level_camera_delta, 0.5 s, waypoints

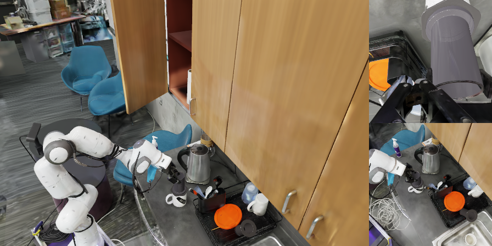R -32 1136 1077, 58 81 6, -10 0 100, 64. Camera 1341, 0 57 82, 100 0 0

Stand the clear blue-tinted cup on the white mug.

R500501499500500501511
